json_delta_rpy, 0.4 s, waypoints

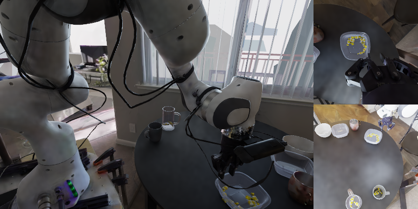R 475 -301 166, 0 0 -100, -96 27 0, 42. Camera 21 -518 611, 53 76 -38, 82 -57 1

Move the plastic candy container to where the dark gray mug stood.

{"done": true}
